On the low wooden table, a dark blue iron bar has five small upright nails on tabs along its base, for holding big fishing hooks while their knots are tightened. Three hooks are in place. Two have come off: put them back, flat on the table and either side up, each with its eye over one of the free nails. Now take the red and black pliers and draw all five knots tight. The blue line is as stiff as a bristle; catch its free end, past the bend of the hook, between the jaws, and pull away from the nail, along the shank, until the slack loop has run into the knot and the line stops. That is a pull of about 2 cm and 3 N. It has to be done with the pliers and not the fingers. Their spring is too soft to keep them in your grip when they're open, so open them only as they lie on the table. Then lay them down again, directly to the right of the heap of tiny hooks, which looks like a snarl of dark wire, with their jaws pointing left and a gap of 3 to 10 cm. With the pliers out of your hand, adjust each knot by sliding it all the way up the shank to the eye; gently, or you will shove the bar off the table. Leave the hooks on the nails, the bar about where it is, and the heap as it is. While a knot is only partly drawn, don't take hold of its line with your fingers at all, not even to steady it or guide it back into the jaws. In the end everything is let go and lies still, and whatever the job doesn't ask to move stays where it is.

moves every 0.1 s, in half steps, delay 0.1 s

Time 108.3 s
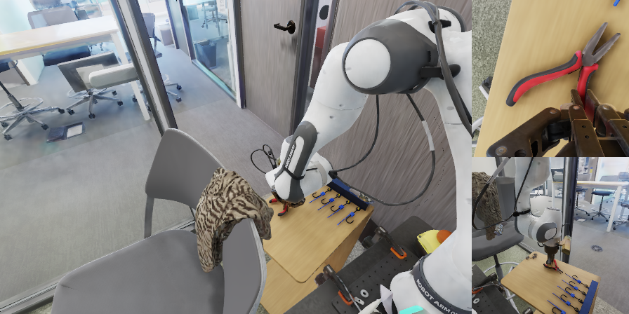C541 R528701391496600498583502445010e561536352

R482494504496592499490
R480494505496608499490
R477496506495620498490
R475496507493628498490
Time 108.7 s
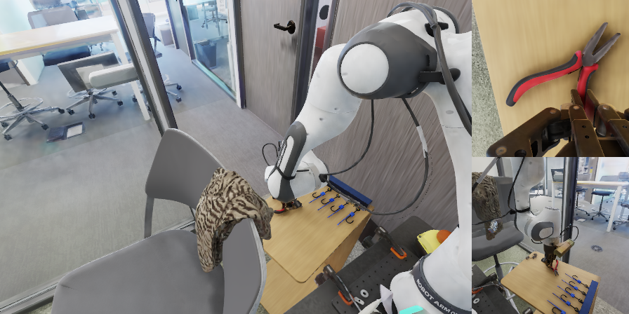C541 R527700390496600499548501413010e557536349

R474496509494632500490e466504476
R475498513496634499490
R480500515496634499490
R483502517494634500490
